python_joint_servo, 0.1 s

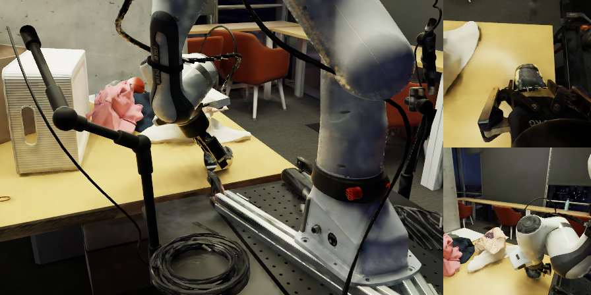R joints 67 37 -42 -136 -8 153 -61, 456 87 29, 5 -49 -87, -99 -12 1, 88. Camera -582 444 515, 87 -31 -38, -34 -94 0
arm.servo_j([1.163, 0.647, -0.725, -2.366, -0.135, 2.667, -1.059])
arm.gripper.move(0.088)

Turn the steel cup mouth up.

arm.servo_j([1.175, 0.676, -0.748, -2.329, -0.163, 2.623, -1.023])
